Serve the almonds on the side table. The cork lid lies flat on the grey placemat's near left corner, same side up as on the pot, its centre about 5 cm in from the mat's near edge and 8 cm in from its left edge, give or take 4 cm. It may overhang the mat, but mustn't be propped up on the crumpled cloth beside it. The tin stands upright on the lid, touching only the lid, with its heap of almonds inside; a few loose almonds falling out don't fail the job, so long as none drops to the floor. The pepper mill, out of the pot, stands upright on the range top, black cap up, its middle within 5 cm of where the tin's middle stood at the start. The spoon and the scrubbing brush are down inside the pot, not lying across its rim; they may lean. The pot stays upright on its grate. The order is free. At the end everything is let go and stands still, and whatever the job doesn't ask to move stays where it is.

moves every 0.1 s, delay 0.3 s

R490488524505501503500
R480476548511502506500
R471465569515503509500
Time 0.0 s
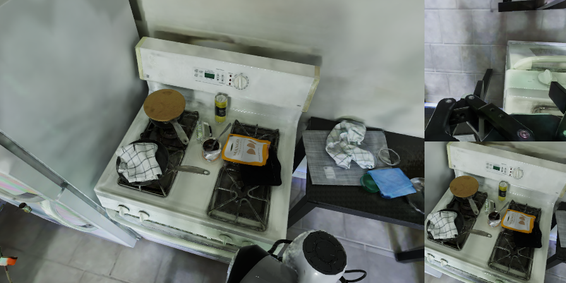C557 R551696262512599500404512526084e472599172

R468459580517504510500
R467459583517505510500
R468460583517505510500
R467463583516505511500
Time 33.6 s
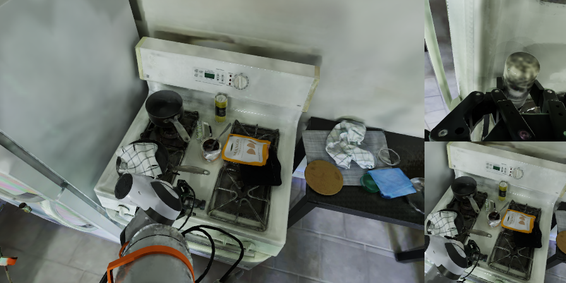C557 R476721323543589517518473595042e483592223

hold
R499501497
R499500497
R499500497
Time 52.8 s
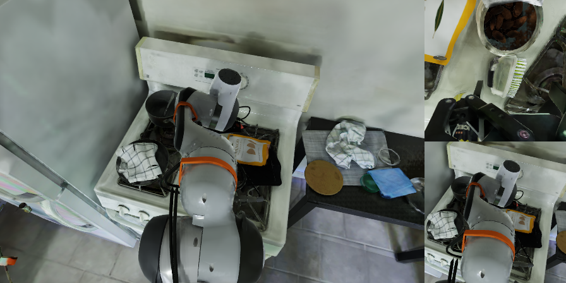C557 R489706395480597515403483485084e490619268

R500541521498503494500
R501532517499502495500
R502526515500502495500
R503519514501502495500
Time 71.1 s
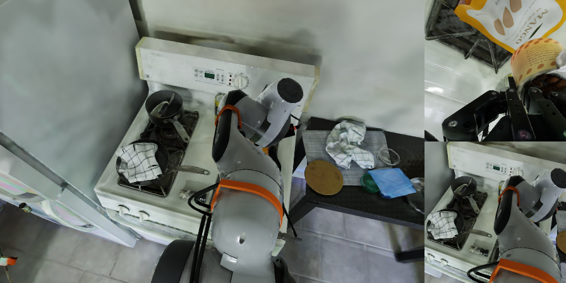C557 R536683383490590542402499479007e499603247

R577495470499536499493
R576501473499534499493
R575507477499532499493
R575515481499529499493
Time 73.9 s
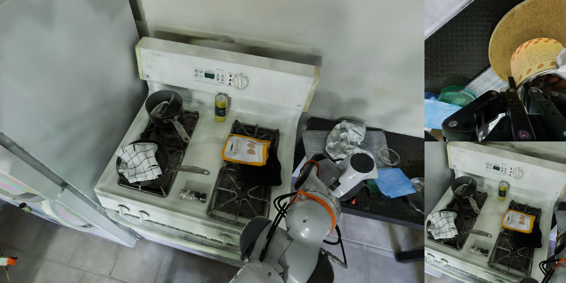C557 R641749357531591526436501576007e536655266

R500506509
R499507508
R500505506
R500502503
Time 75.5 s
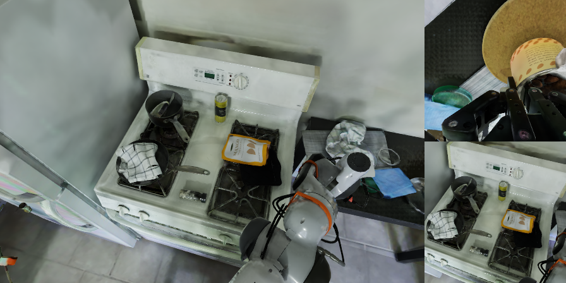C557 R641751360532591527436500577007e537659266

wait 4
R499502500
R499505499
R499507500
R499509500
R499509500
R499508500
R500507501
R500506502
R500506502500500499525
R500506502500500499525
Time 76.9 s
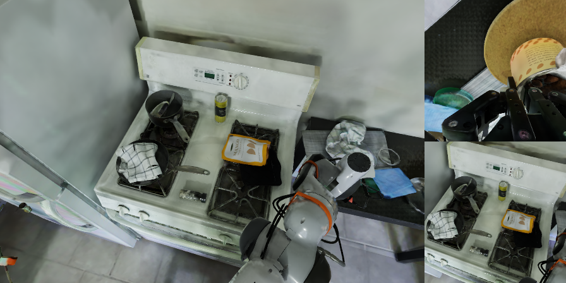C557 R641751359532591526436500577007e537659266

R500505502500500499524
R501505502501500499514
R502503502501500499505
R503501502
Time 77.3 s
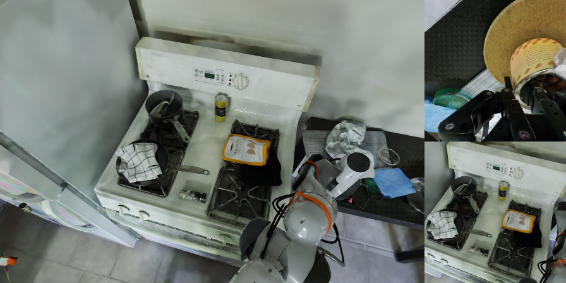C557 R641752359532591526436501577026e537659266

R503500502
R502499501
R502499501
hold
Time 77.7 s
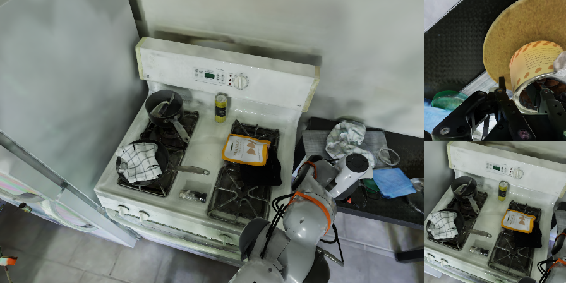C557 R641753360532591526436501577031e537660266

hold
hold
hold
hold
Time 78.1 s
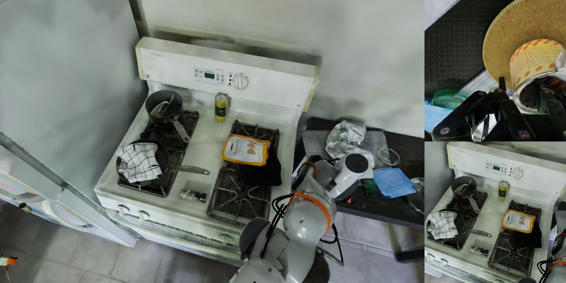C557 R641752360533591526436501577031e536659266

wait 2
R498487499
R496473497
R490458493500501501500
R483447488499501503500
R465436478498503507500
R449430469496505510500
R434428461495507513500
R424429456495508515500
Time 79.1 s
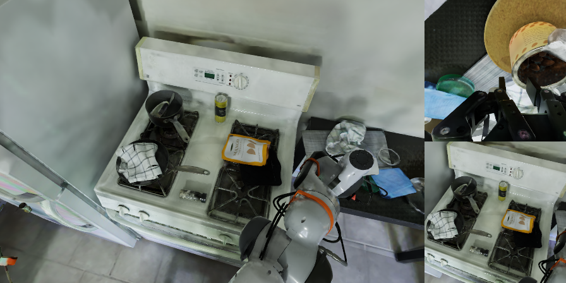C557 R642740361535589529437500577031e534651265

R414438453495509518500
R408449452494510520500
R400463453494511522506
R395473456494512523506
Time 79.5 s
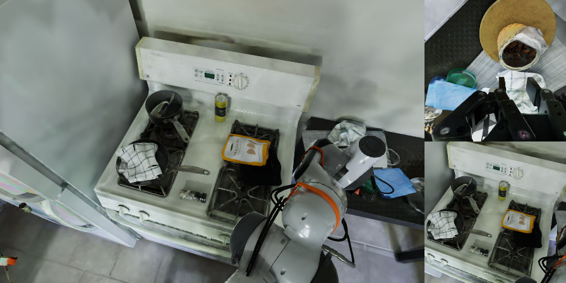C557 R629719355528593525443495582031e526631261

R390482458495513524508
R388487460495514524500
R387488461496515525506
R387488462496515525500
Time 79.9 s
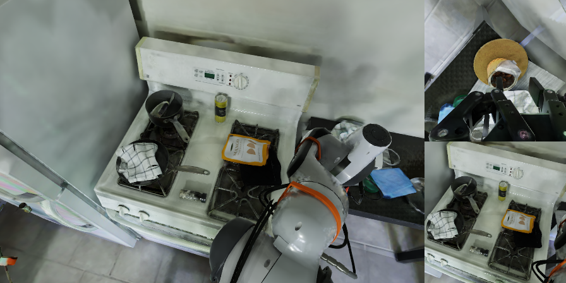C557 R605708347511598518456489589038e516614253

R387486463497515525506
R387485464497515525500
R387484464497515525506
R387484464497515525500
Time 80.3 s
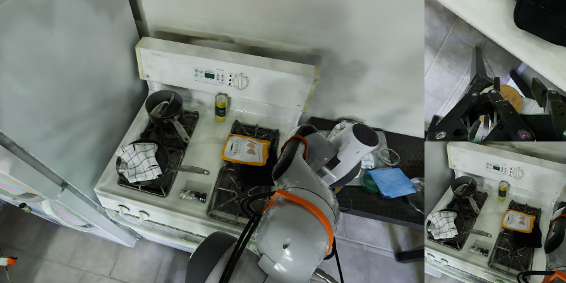C557 R577706340491599514474484595045e508605244

R388483464496515525506
R388483463496515524500
R391486464497515524506
R394489464497514523500
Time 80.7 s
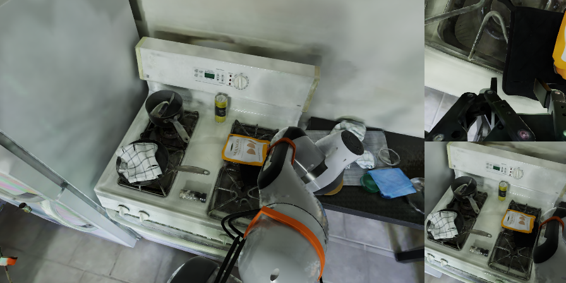C557 R549702335470594515494483598051e501598235

R399497465497514521500
R403504465497513520500
R407511467497512519500
R412516470497512517500
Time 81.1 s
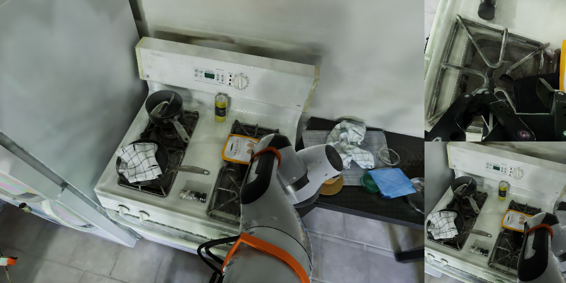C557 R521700329452586518513487598057e495593225

R437512476498509511500
R461506481499506506500
R480499486500503502500
R488495490
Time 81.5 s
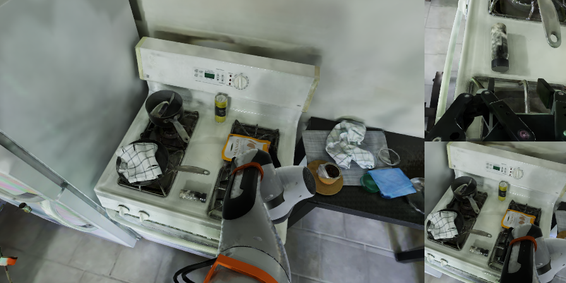C557 R497705323439577521525494596057e491592218

R490494492
R490495492
R490496493
R492498494
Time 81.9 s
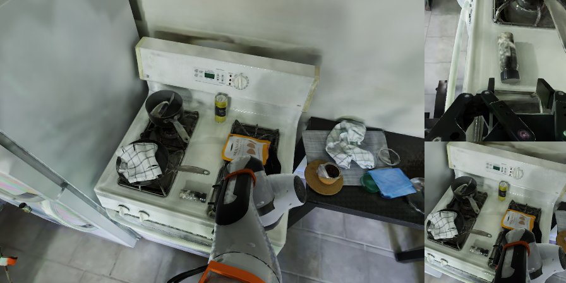C557 R495706322438576522527495596057e490591216

R495499497
R498500499
hold
R501501502
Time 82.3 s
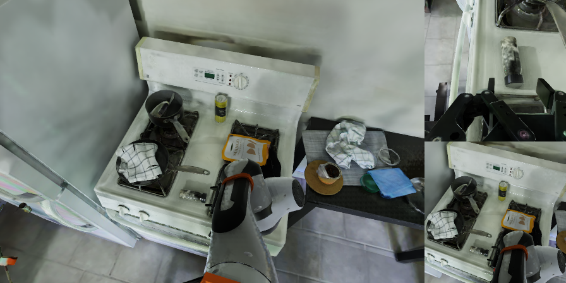C557 R492704320438575523528494596057e489591213

R501501502
R501501502
R501501502
R501501502
R501501502
R501501502
R501501502
R501501502
R501501502
R501500502
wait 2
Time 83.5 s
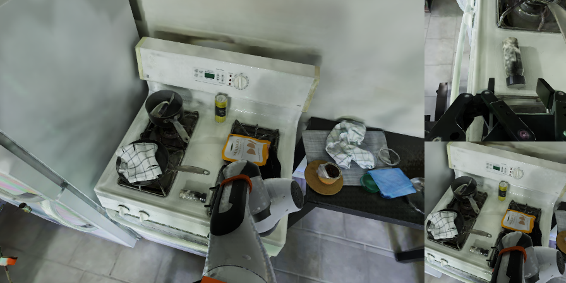C557 R492705320439576523528494596057e488591213

hold
hold
hold
R491511505500497501500
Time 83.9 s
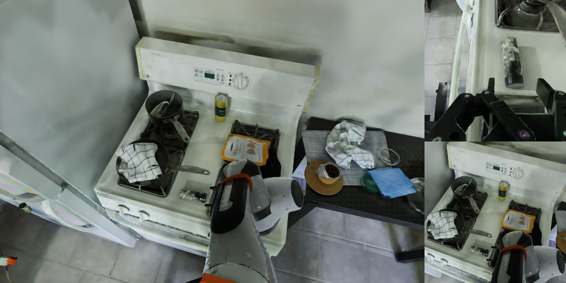C557 R492705320439576523528494596057e489591214

R483523511500494502500
R476533516500492502500
R474539520500491502500
R477538518500492501500
R480534516501494501500
R482529513501496500500
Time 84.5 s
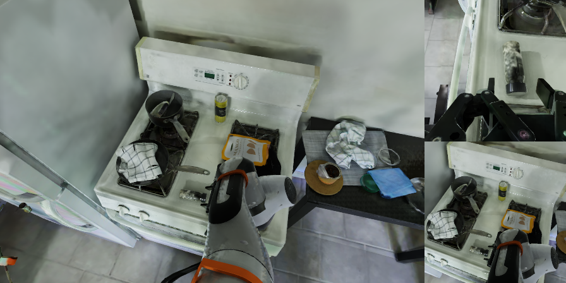C557 R486711323436574519524496597057e490592220

R483524510
R489516506
R495508504
R500503502
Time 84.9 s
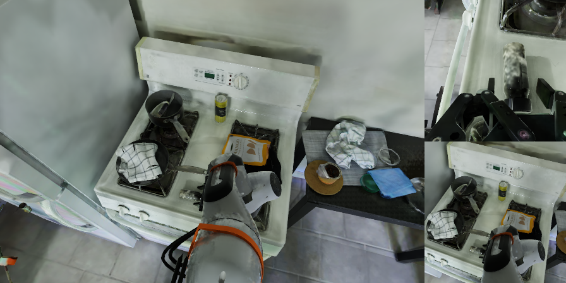C557 R479720327434574515520497598057e491594230

R502500502
R502500501502500500460
R502500500502500500460
R502500500502499500460
